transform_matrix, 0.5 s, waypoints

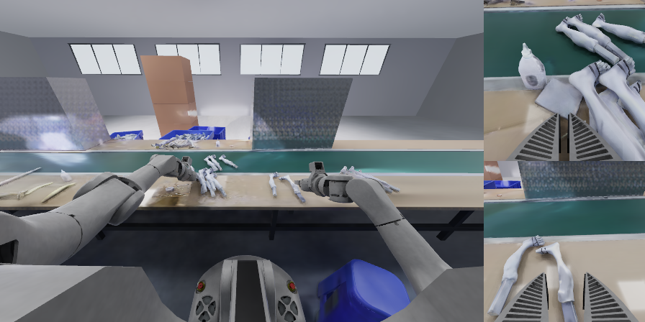R 417 -297 108, 84 -3 -55, -4 -100 0, 54. L 572 331 20, 72 -2 -70, -4 -100 0, 11. Base. Camera -242 26 583, 89 0 -46, 0 -100 0
right matrix: 0.545 -0.041 0.837 0.417 -0.026 -0.999 -0.032 -0.297 0.838 -0.004 -0.546 0.108; gripper: 0.054
left matrix: 0.697 -0.037 0.716 0.572 -0.027 -0.999 -0.025 0.331 0.716 -0.002 -0.698 0.020; gripper: 0.011
base: 0.000 0.000 0.000

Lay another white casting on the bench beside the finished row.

left matrix: 0.698 -0.036 0.715 0.572 -0.026 -0.999 -0.025 0.331 0.716 -0.001 -0.698 0.016; gripper: 0.012
base: 0.000 0.000 0.001
